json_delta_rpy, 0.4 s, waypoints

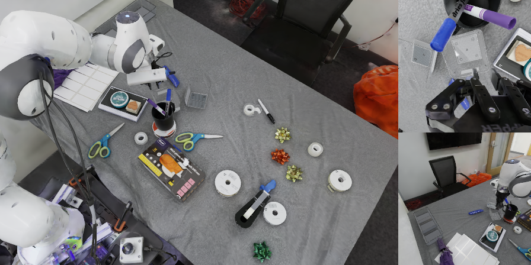R 591 132 148, 7 -5 -100, -71 70 -8, 28. Camera 193 -443 1052, 35 29 -89, 64 -77 0

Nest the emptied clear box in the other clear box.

{"arm": {"position": {"x": 104.9, "y": -71.8, "z": -25.5}, "rotation": {"roll": -2.8, "pitch": -1.5, "yaw": -19.8}}}
